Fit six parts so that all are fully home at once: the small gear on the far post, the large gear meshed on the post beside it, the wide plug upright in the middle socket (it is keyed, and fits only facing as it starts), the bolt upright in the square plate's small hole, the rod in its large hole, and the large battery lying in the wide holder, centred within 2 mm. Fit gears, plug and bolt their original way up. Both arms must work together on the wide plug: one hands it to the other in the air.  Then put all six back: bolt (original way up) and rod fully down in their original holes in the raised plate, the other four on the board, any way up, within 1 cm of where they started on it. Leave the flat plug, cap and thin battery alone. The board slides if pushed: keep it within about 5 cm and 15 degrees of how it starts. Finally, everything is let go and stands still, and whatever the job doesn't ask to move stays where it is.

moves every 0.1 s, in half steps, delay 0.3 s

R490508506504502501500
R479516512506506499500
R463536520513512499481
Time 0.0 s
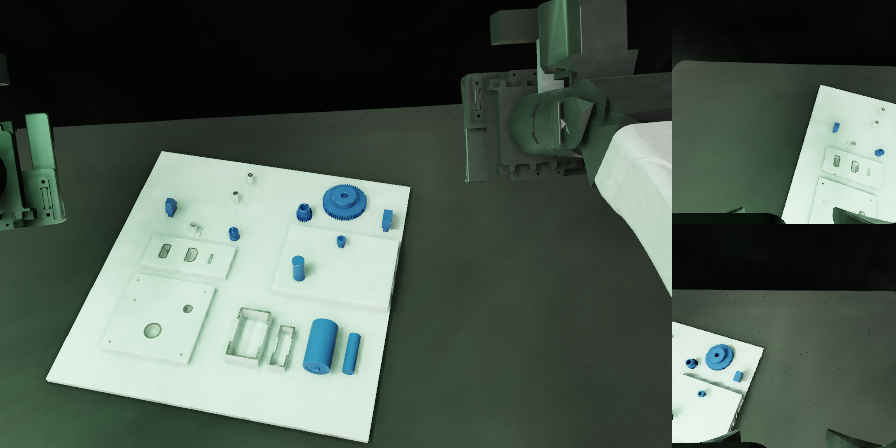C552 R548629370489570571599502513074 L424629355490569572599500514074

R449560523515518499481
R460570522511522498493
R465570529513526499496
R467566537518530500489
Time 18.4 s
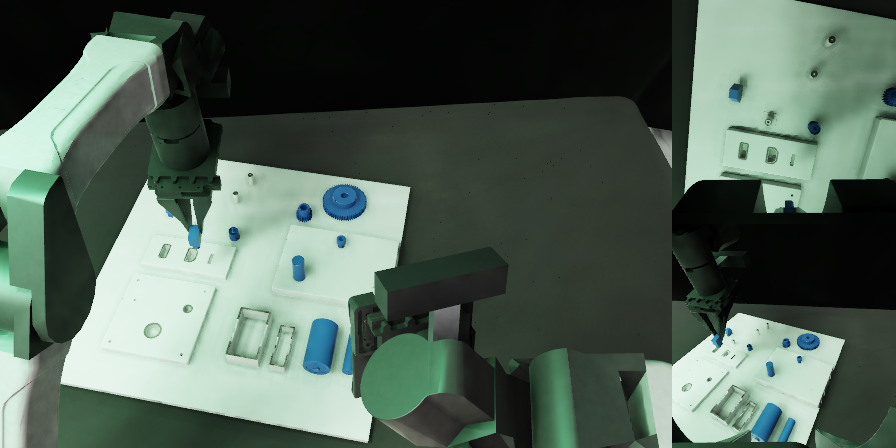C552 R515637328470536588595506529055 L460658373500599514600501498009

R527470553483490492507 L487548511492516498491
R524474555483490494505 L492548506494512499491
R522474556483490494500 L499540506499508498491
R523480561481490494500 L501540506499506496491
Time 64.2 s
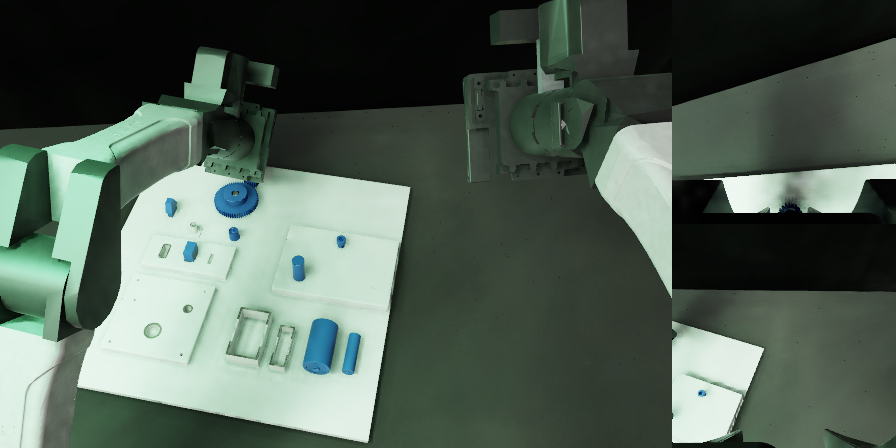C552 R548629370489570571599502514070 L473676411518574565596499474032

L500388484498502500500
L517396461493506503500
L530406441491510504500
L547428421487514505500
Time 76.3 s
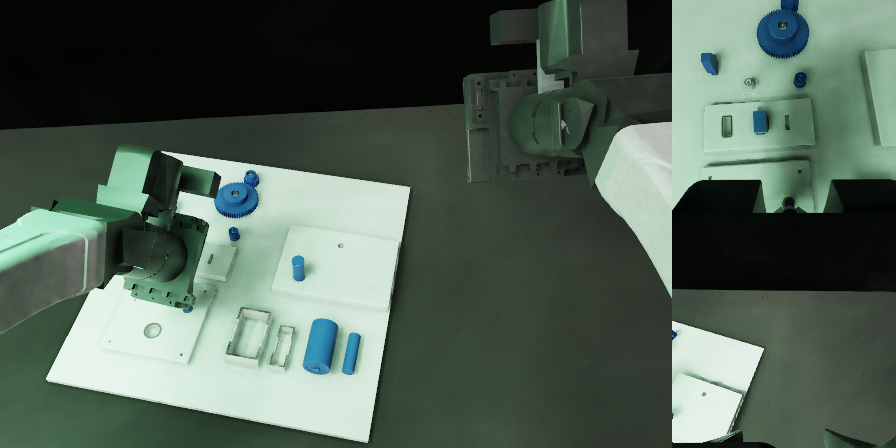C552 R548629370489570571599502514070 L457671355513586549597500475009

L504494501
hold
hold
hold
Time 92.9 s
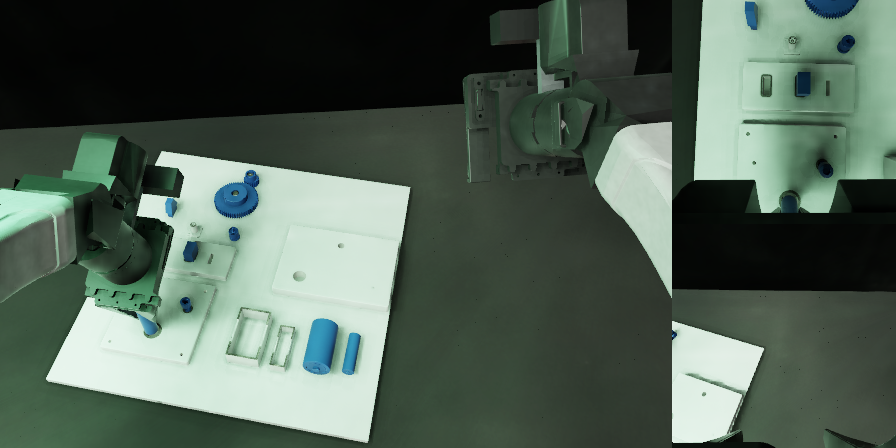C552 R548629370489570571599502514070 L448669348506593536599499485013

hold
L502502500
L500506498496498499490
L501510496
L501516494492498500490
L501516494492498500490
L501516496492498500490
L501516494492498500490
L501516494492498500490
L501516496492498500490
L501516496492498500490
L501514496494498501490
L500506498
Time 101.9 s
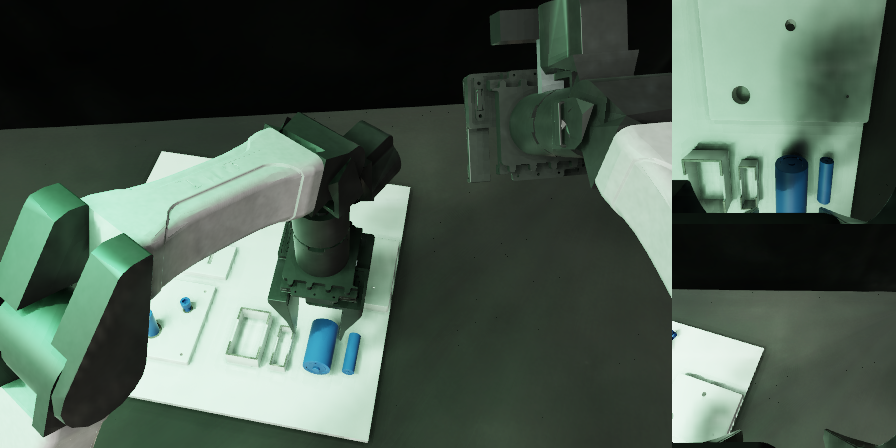C552 R548629370489570571599502514070 L499667341501600508599500484051

L503494503
L503496503
L503496503
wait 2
L498504500
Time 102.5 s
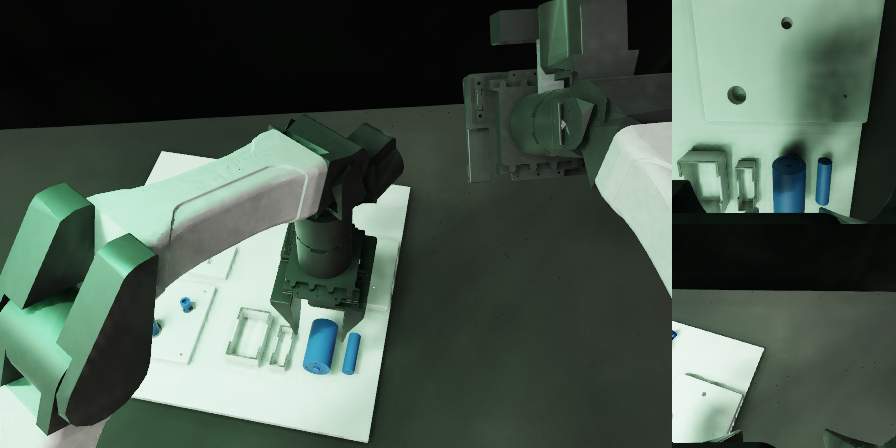C552 R548629370489570571599502514070 L499667341501600507599500483051

L498508500
L498516500
L498522500
L496524499
L495528497
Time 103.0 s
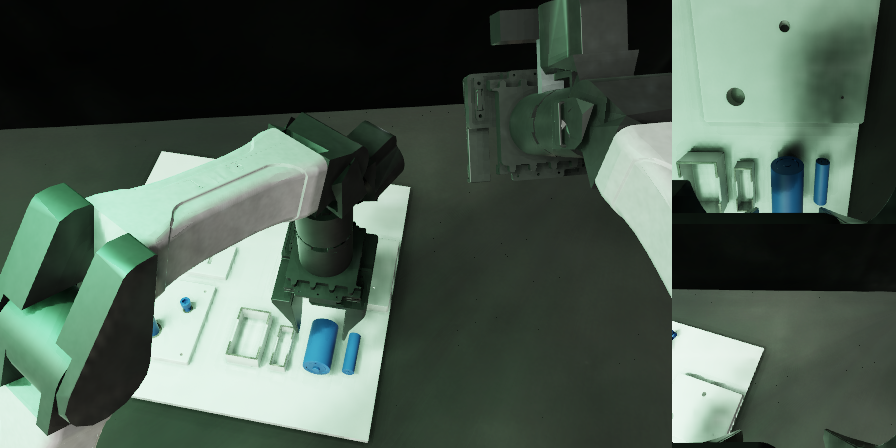C552 R548629370489570571599502514070 L500667341502600508599499483051

L492532492
L490536490495500505500
L488534489495500505500
L490530491495500503500
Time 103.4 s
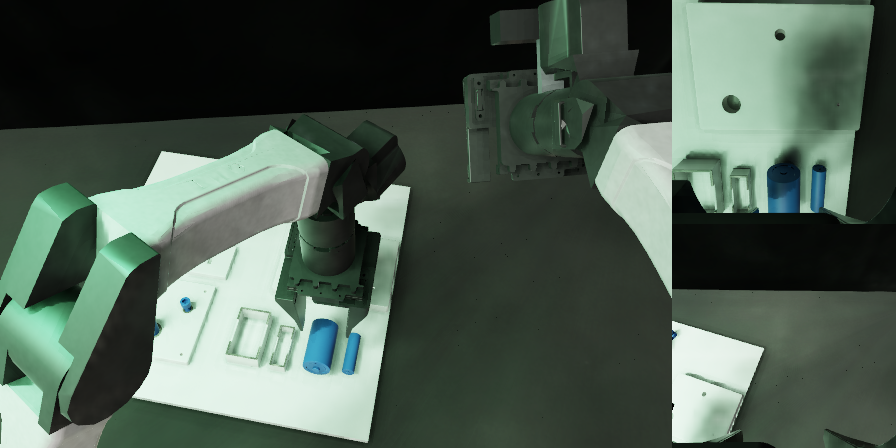C552 R548629370489570571599502514070 L501668342504599510599498483051

L490524491
L490520491
L488518491
L486518489495500505500
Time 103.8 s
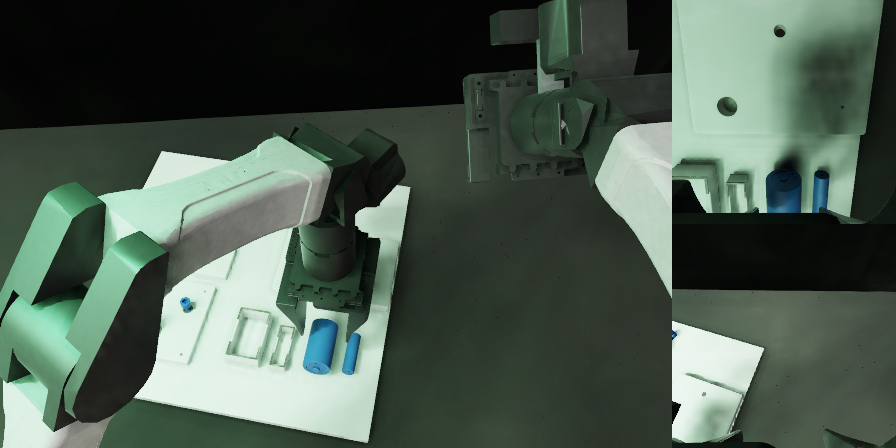C552 R548629370489570571599502514070 L501670342503600509599498483051

L488514489495500505500
L493508494
L495502497
hold
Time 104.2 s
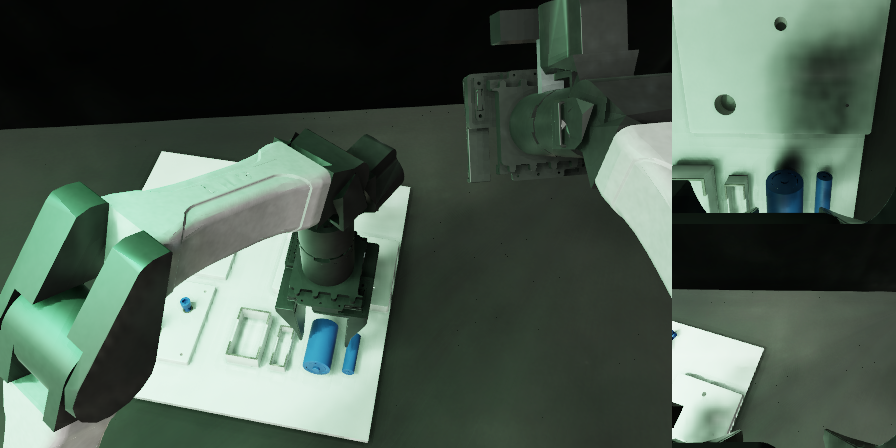C552 R548629370489570571599502514070 L500672341503600508599499483051

hold
hold
L498500500500500500460
L498500500500500500460
L500498500500500500463
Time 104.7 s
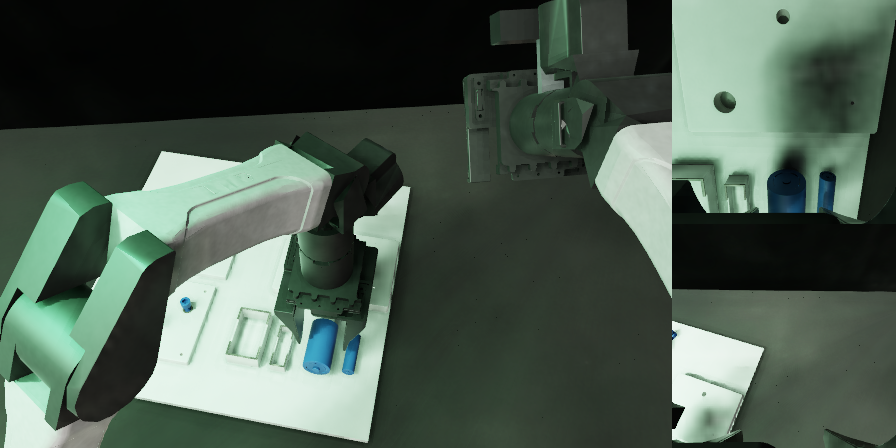C552 R548629370489570571599502514070 L500673341502600507599499483051

L500498500500500500473
L500498500500500500473
L500498500500500500473
L500492500
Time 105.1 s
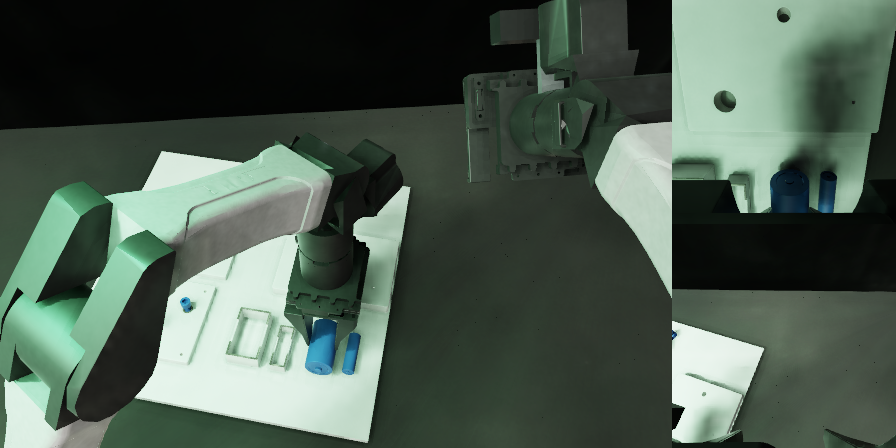C552 R548629370489570571599502514070 L500673341502600507599499483028

L500486500
L500470500
L500456500
L500438502
L503426505
L486424507
L466428506502502499490
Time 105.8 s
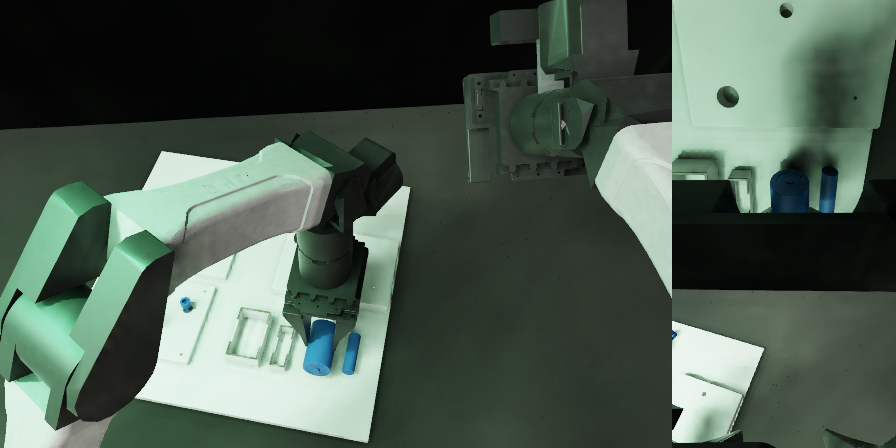C552 R548629370489570571599502514070 L499671340501600506599500483028

L437438508504502499490
L414440515507504496490
L417446514510504494490
L423464513507506496490
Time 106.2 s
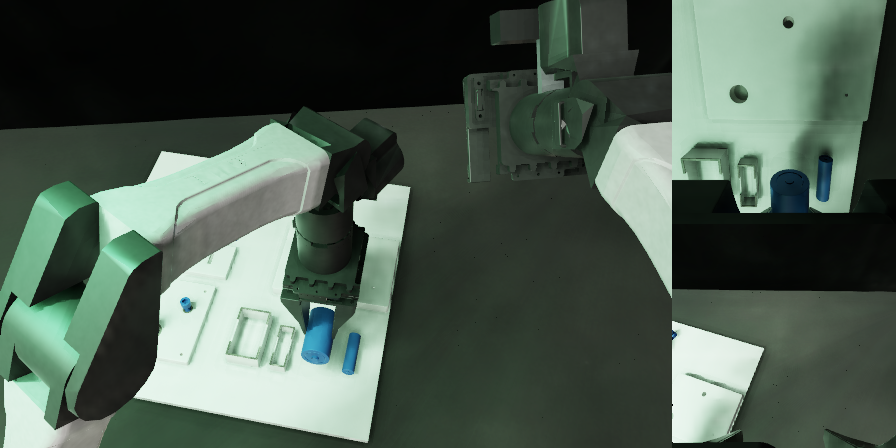C552 R548629370489570571599502514070 L498666341500600505599501483027

L440482513507508496490
L450492513507508496490
L464490514510508494490
L479488520514506491490
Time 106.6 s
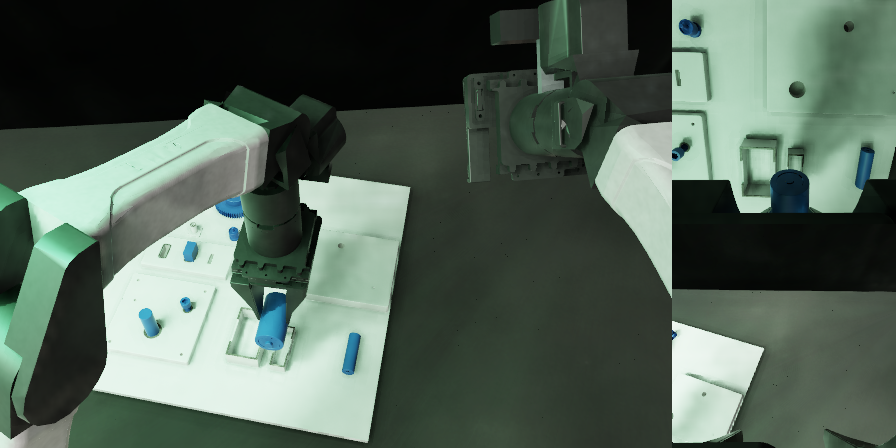C552 R548629370489570571599502514070 L485662343500600505599501485027

L491490522514506491490
L495492521514506491490
L497492522514504491490
L495494519512504493490
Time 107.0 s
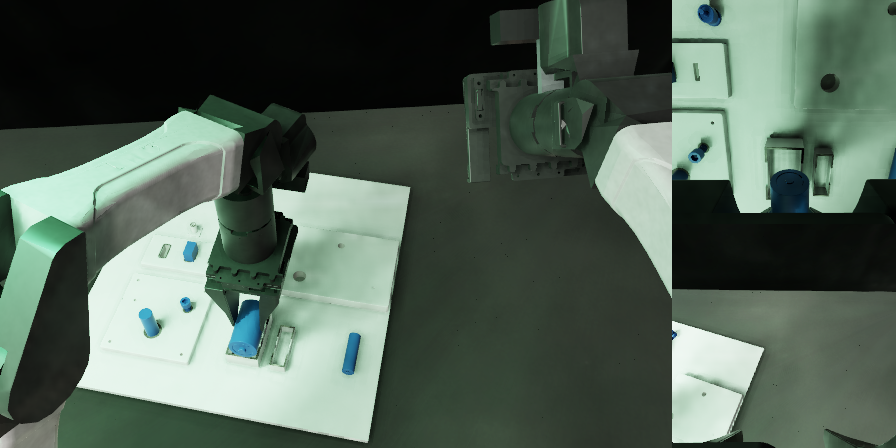C552 R548629370489570571599502514070 L479665342499600503599502483027

L497492520512502493490
L501492521512502493490
L502492519512502493490
L501490515510502494490
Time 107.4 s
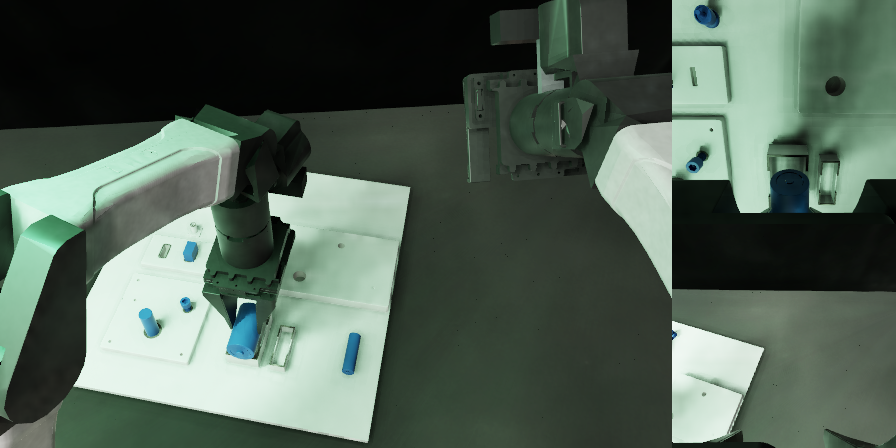C552 R548629370489570571599502514070 L478667343500600504598501482027

L501488515510502494490
L501486515510502494490
L501488515510502494490
L501486515510502494490
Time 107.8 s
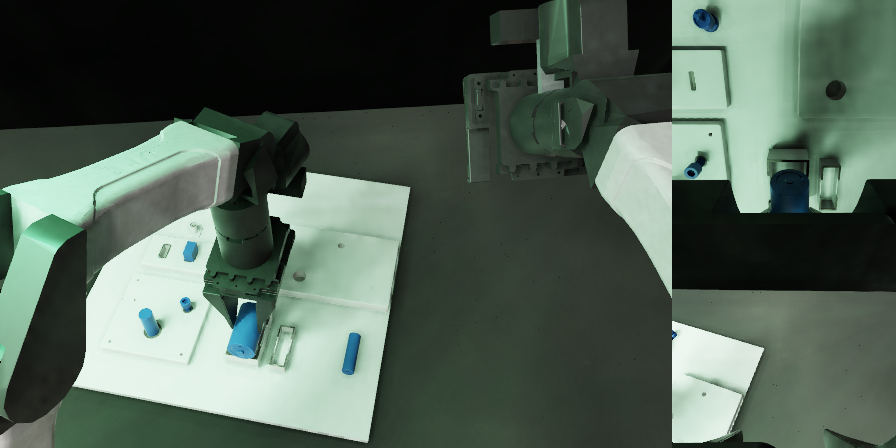C552 R548629370489570571599502514070 L478668344500600505598501482027

L501486515510502494490
L501488515509500496490
L501488515509500496490
L501488513507500497490
L497490503
L497494497
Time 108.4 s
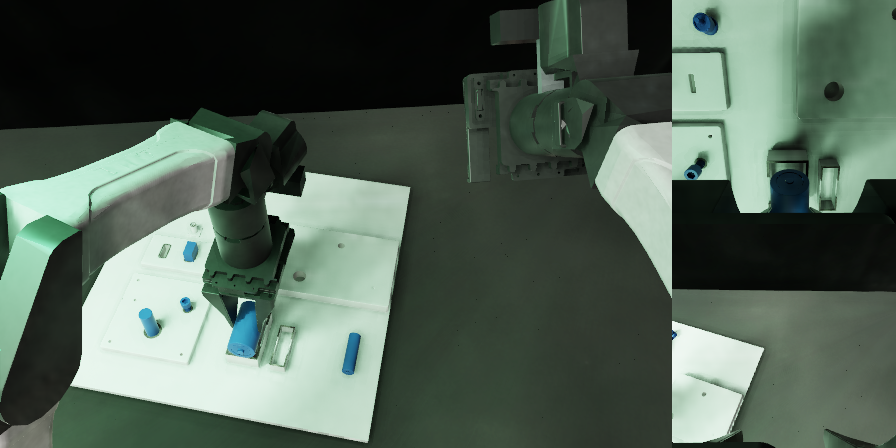C552 R548629370489570571599502514070 L478668344502600507598499481027

L497496495
L497498495
L497496495
L497496495
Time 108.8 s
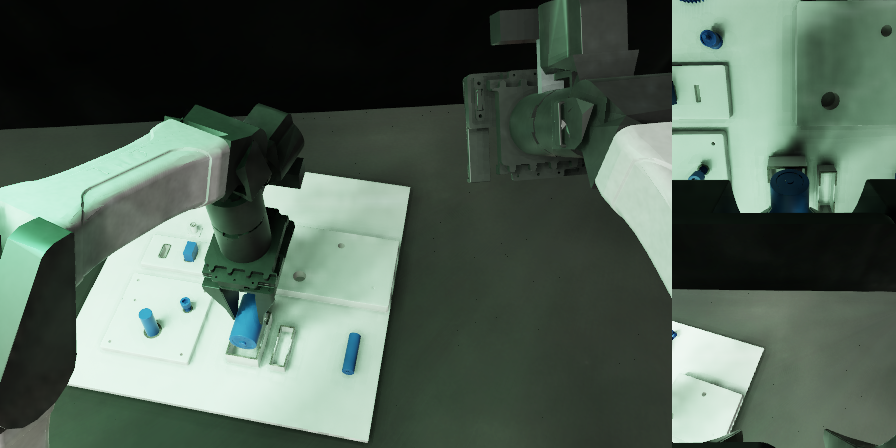C552 R548629370489570571599502514070 L478667346504599509598498481027

L497498495
L497498495
L499498498
hold
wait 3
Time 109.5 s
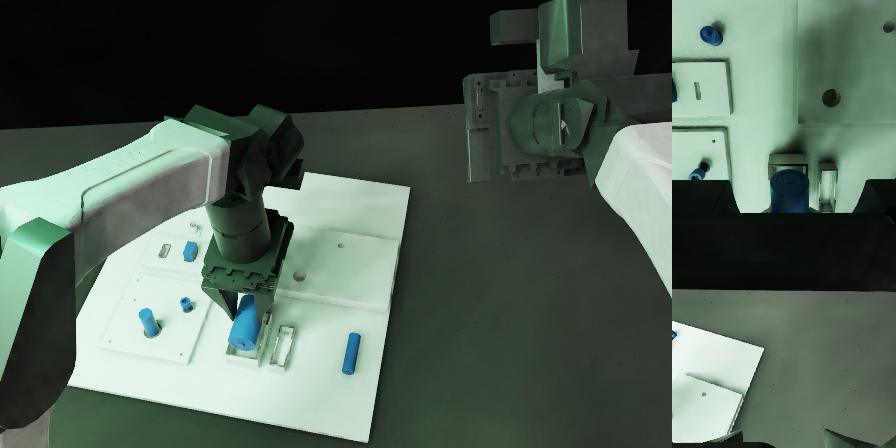C552 R548629370489570571599502514070 L478667345503600508598498481027

L503498503
L501498502
L503498503
L501500502
L500502502500502500490
L500508500498502501490
L500514500
L500514500
L498514500
L499514498
L500514498
L500514500
L498514500
L498514500
L500514498
L500514498
L500514498
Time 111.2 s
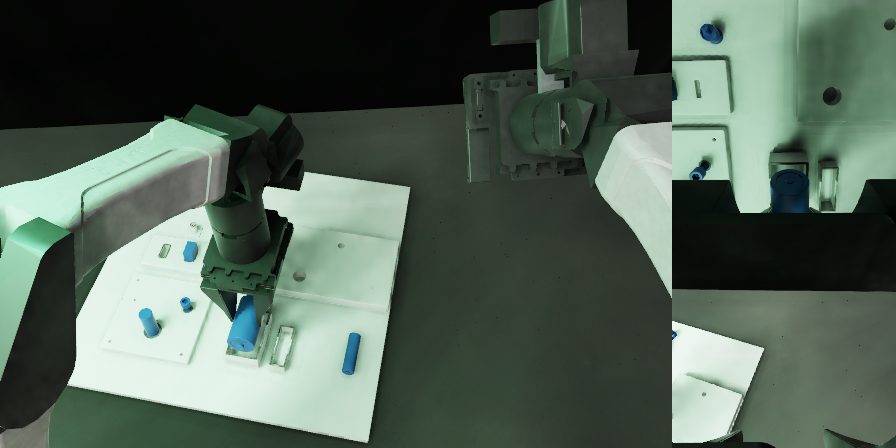C552 R548629370489570571599502514070 L478667345503600508598499481027

L500514498
L499512498
L499510498
L499506496
L499504498
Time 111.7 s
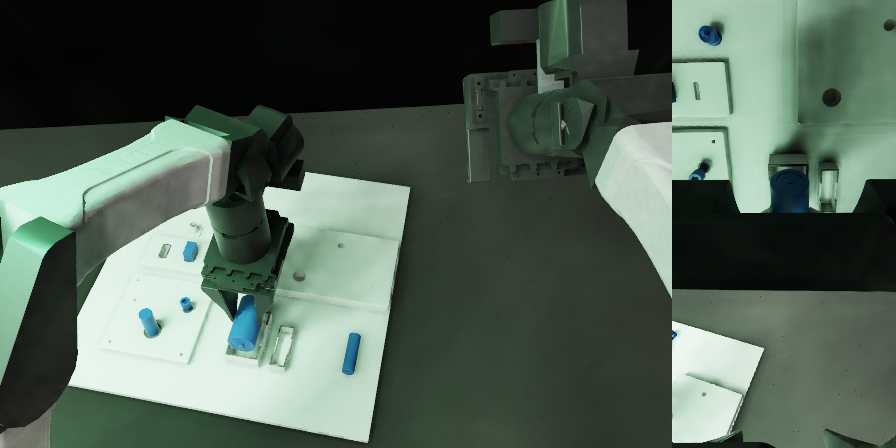C552 R548629370489570571599502514070 L478667345503600508598499480027

hold
hold
hold
hold
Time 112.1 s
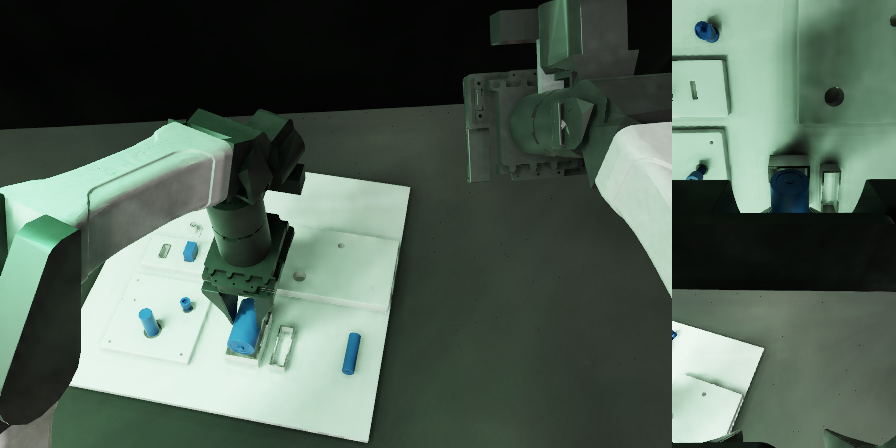C552 R548629370489570571599502514070 L478668345503600507598499480027

L504504509
L509510516504500499490
L509508516
L509504516507500496490
L507504512507500497490
L507508512507500497490
L507510512507500497490
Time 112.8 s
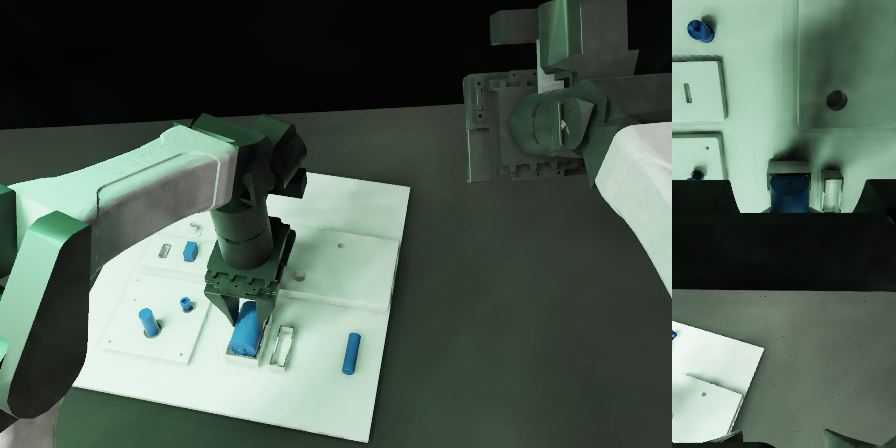C552 R548629370489570571599502514070 L478671345502600506598499480027

L504510507503500497490
L501510502500500498490
L500508498500500500490
L498506500
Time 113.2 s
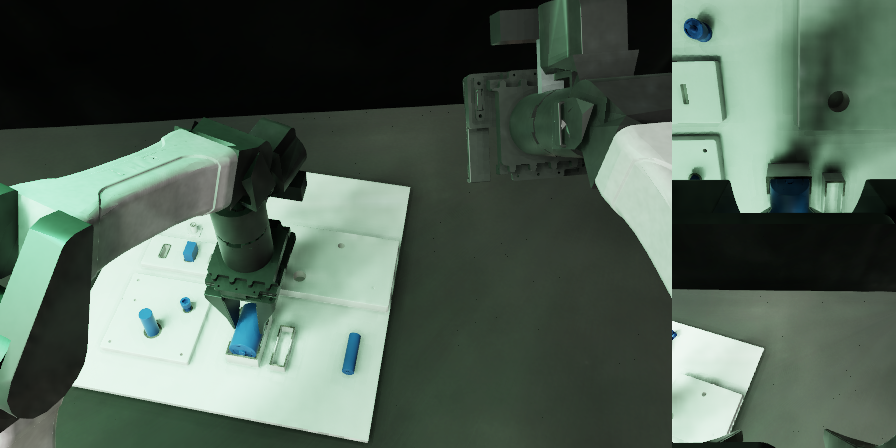C552 R548629370489570571599502514070 L478672345502600507598499480027

hold
hold
hold
L500502500500500500523
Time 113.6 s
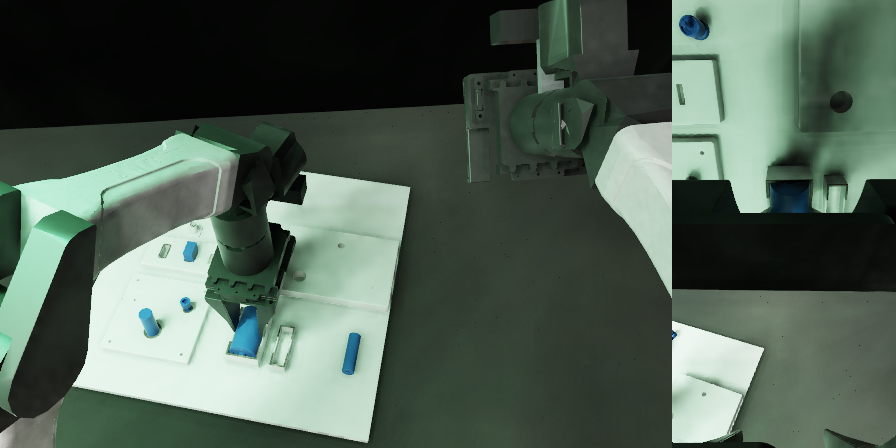C552 R548629370489570571599502514070 L478673345502600507598499480027

L500500500500500500523
L500500500500500500522
hold
hold
hold
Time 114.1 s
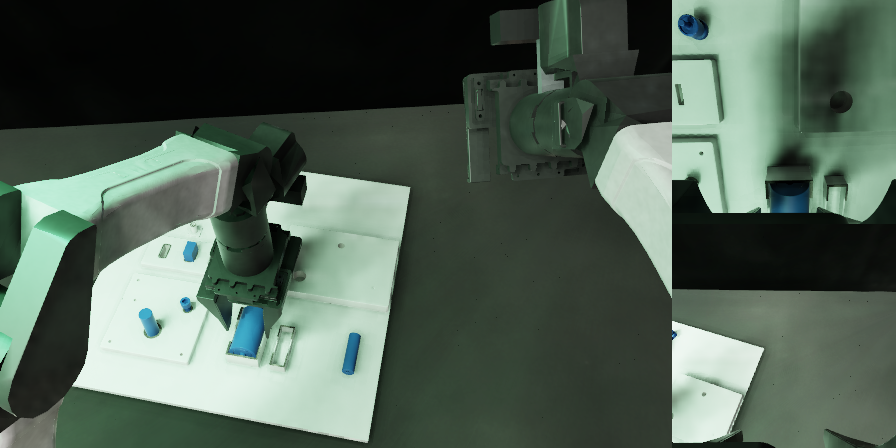C552 R548629370489570571599502514070 L478673345502600507598499480049

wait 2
L500490500
L500480500
L500456500
L500432500
L496414507506500499500
L491408510511500498500
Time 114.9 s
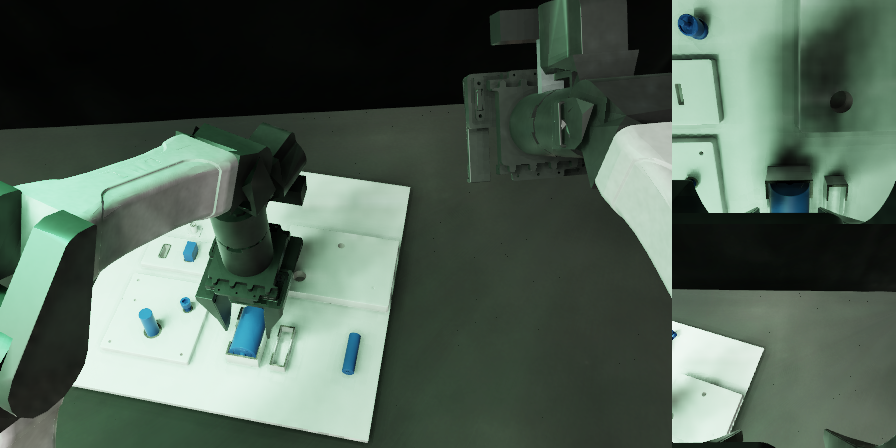C552 R548629370489570571599502514070 L478673345502600506598499480049

L475418521521498497500
L459422536534498494500
L446436557547496492493
L441456568556496490493
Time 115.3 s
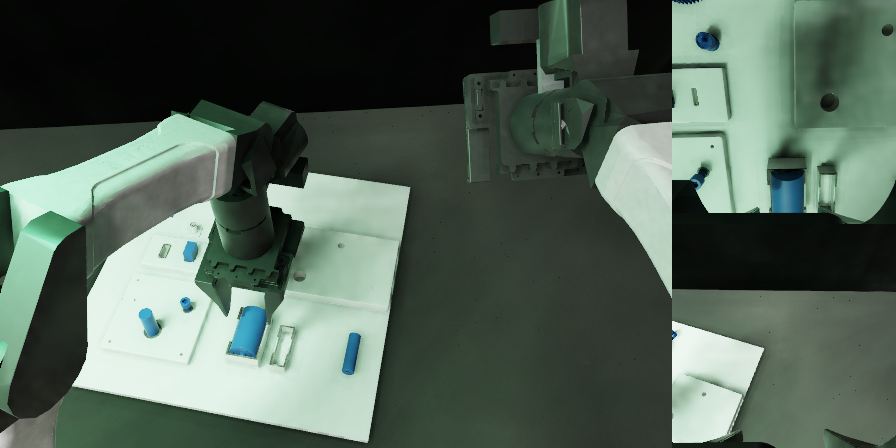C552 R548629370489570571599502514070 L478666347503600507598499480049

L445474578560496491487
L449480587563498492493
L453474596568498491492
L454468602572498490500
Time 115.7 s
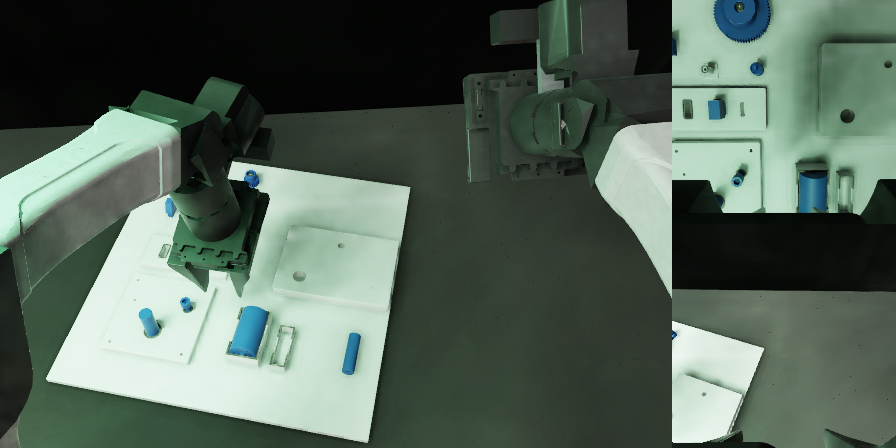C552 R548629370489570571599502514070 L470661352506597524598498482038

L458468601570498490500
L464470594566500491500
L475468580556500490500
L487472565545502492500
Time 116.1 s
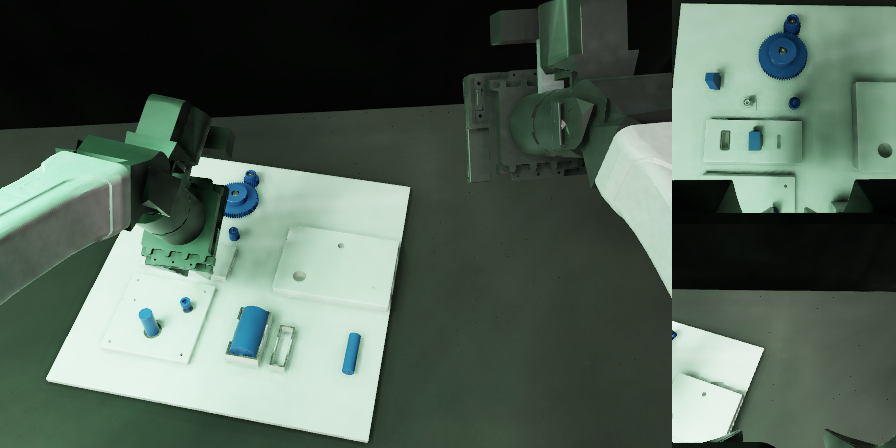C552 R548629370489570571599502514070 L461664361509588547599499484028

L496472552539502493500
L501476541530502493500
L501480531524502493500
L498482526520502494500
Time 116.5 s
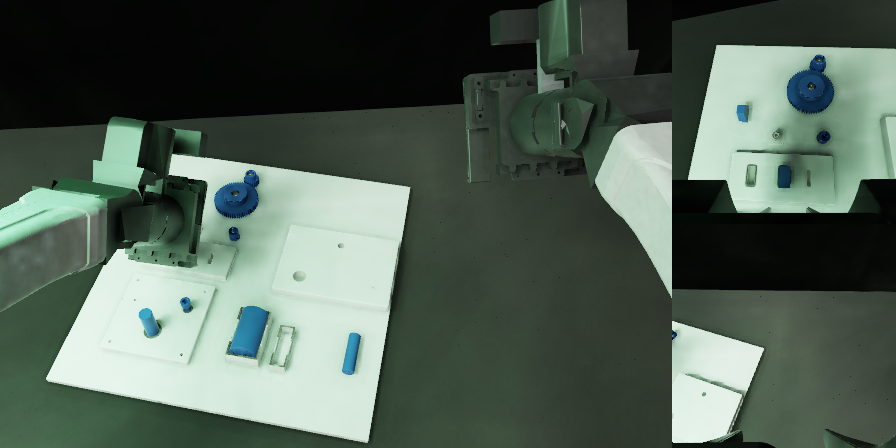C552 R548629370489570571599502514070 L456667369509577563599500485029

L499488520515502495500
L501494515511502496500
L504500509509502496500
L503502507507502497500
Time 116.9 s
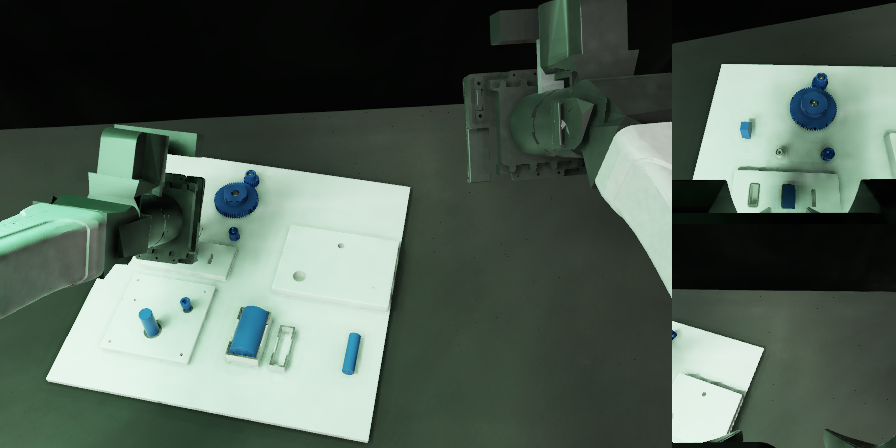C552 R548629370489570571599502514070 L455668373510571569599500485029

L503502505
L503498505
L503498505
hold
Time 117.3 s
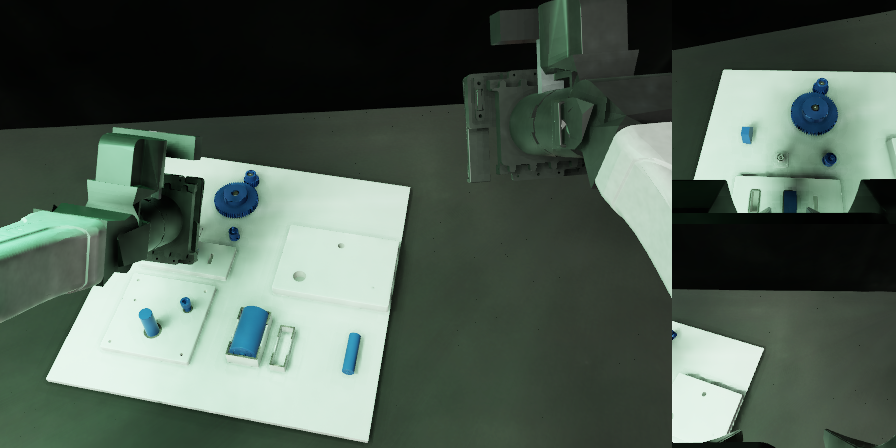C552 R548629370489570571599502514070 L455668374511569572599500485029

hold
hold
L502504500
L500508500
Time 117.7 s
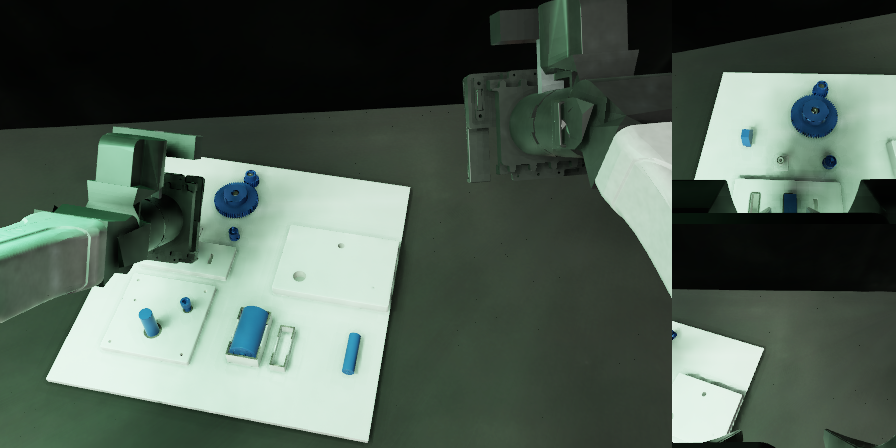C552 R548629370489570571599502514070 L455668374511568573599500485029

L500516502
L499520504
L499518506
L499514506
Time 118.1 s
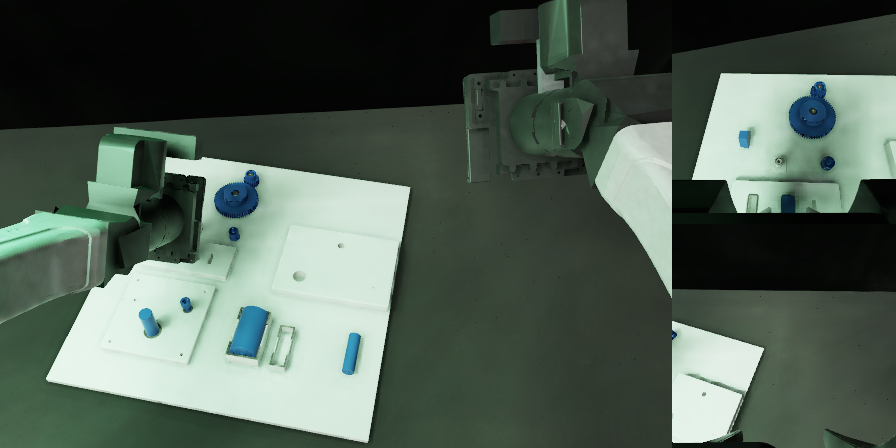C552 R548629370489570571599502514070 L456669375512568573599500484029

L498512508500500498500
L500512510
L498508508
L501506506
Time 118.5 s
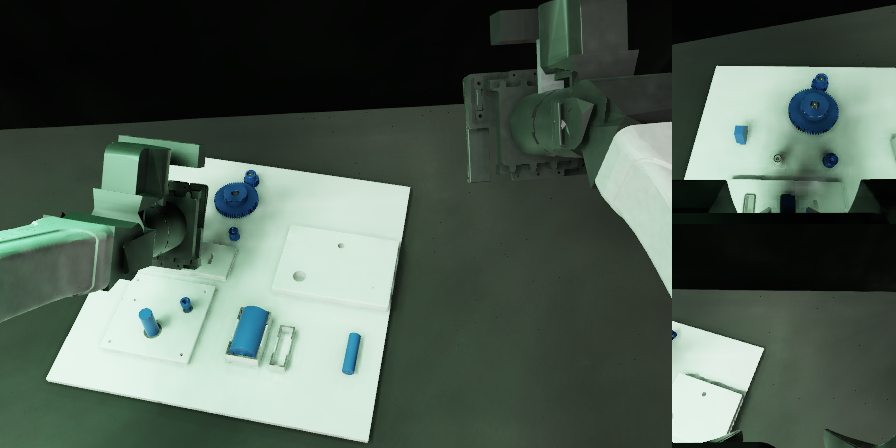C552 R548629370489570571599502514070 L456672375512568572599500484029

L501504506
L501502506
hold
hold
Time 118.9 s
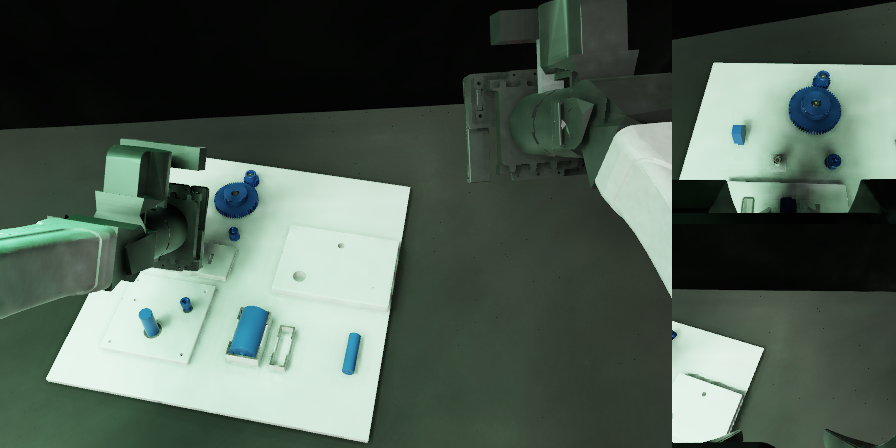C552 R548629370489570571599502514070 L456674376512569572599499484029

hold
hold
L498500500502500500470
L498500500500500500470
L498500500500500500484
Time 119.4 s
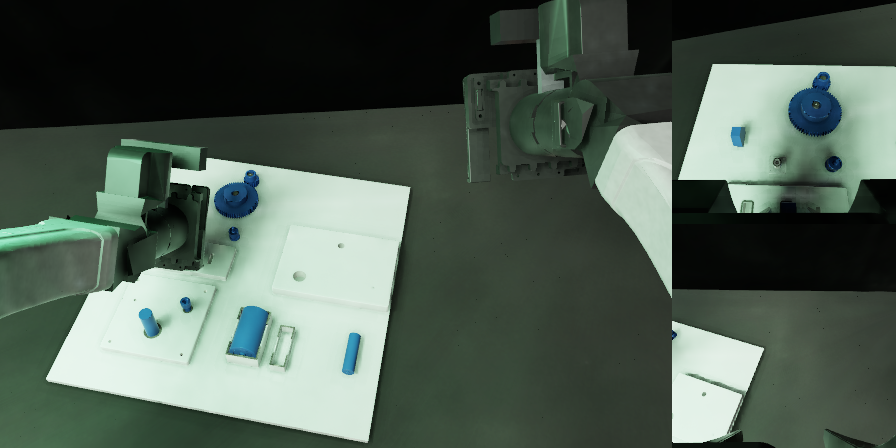C552 R548629370489570571599502514070 L456675376513568572599499484029

L500500500500500500491
L500500500500500500491
L500500500500500500491
L500492500
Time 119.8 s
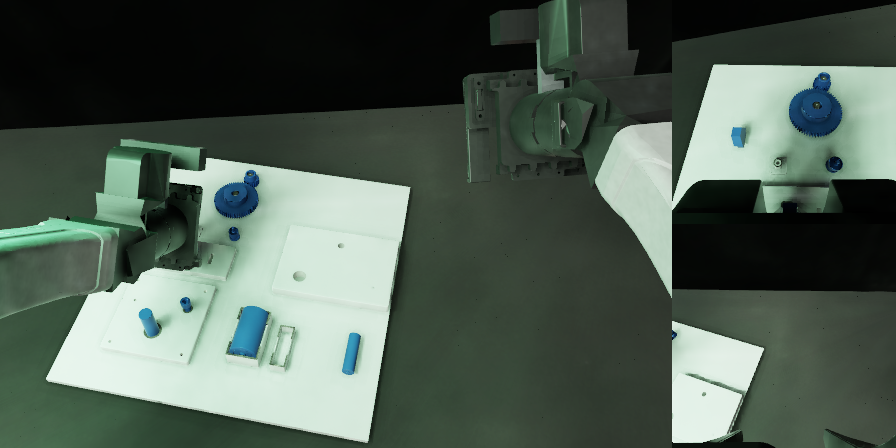C552 R548629370489570571599502514070 L456675376513568572599499484009

L500486500
L500470498
L500454498
L500436498
L502416499
L520410503
L536412506
L561428510
L582440509
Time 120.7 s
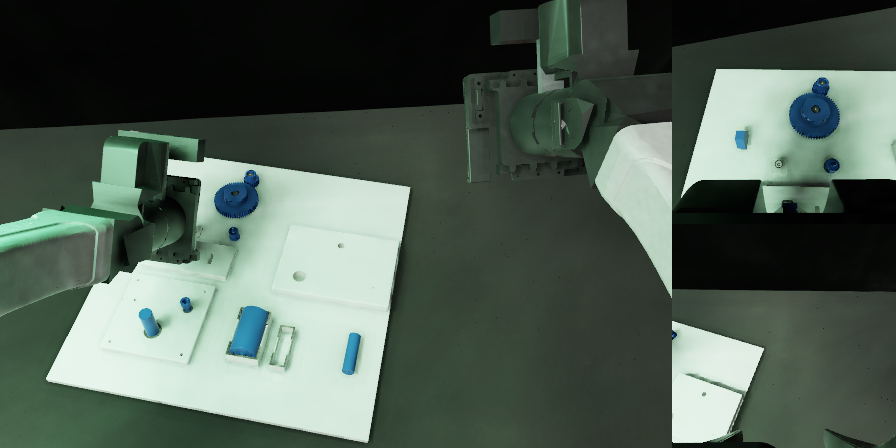C552 R548629370489570571599502514070 L456670376512569572599499484009

L584454509
L579470512498494500491
L575486513496490501491
L575492511494490501491
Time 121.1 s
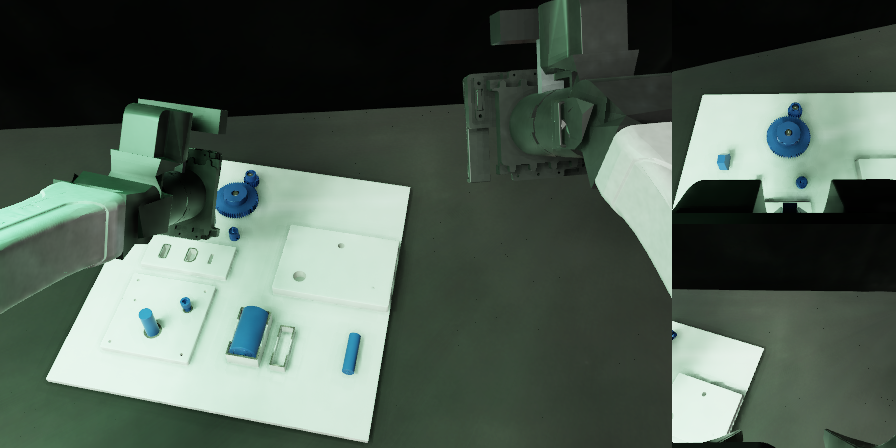C552 R548629370489570571599502514070 L466661379516567572598499479009

L581490513496490501491
L585484515498490501491
L584482517500490502491
L583482515500490500491
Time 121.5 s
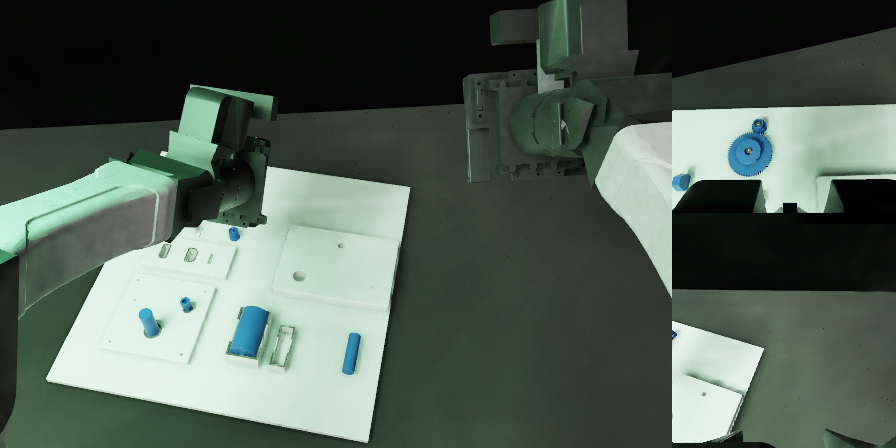C552 R548629370489570571599502514070 L479660381517568572598498478009

L581486513498490501491
L581486513498490501491
L583488513498490501491
L584492511498490501491
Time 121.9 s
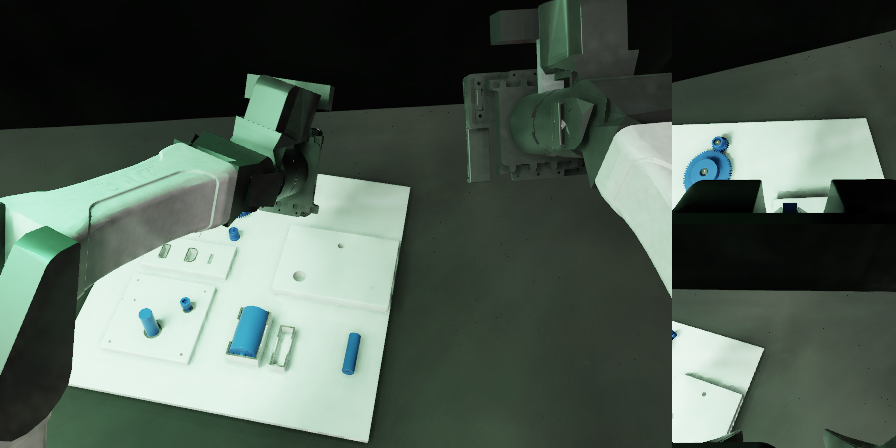C552 R548629370489570571599502514070 L494659384518568571597498477009

L580494508498490501491
L578506508497490503491
L572514506497490503491
L551514502497492503491
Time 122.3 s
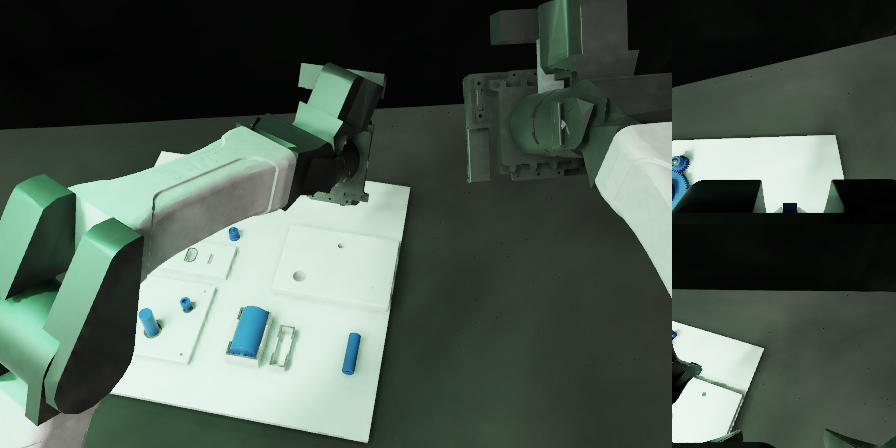C552 R548629370489570571599502514070 L508658388518567572597497477009

L530528495497492503491
L513532495499492504491
L511528498501492502491
L511530498502492500491
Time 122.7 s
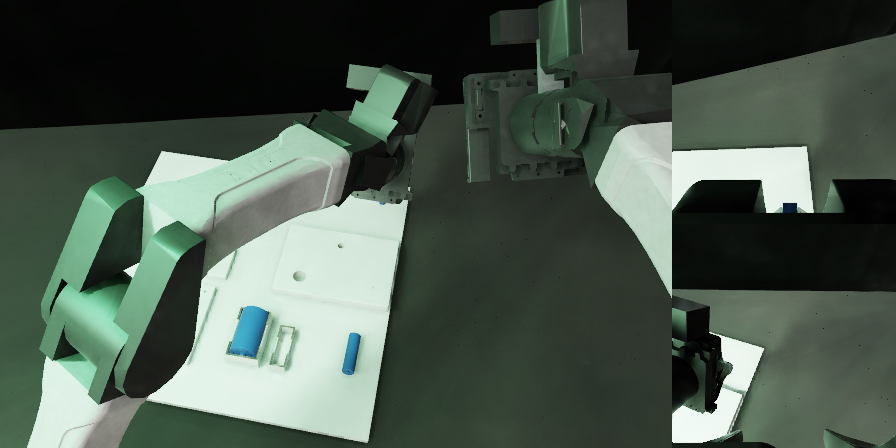C552 R548629370489570571599502514070 L520661390518568571597498477009

L513530499502492500491
L511530496502494500491
L511530496502494500491
L509528496
